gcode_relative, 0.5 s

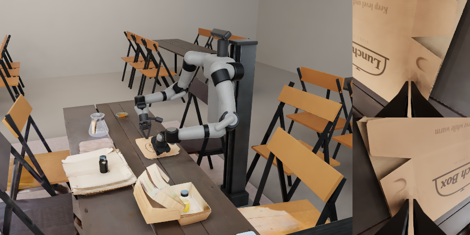R 396 -109 20, 1 51 -86, 15 85 51, 5. L 400 124 20, 2 -50 -87, -17 85 -50, 3. Camera 882 1695 821, -33 -88 -34, -94 35 0

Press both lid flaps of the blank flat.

T1 G91 G1 X-4.2 Y-33.1 Z69.0 A-3.4 B-0.1 C1.1 S61.2
T2 G91 G1 X-7.5 Y33.3 Z69.1 A3.2 B0.0 C-1.2 S61.6
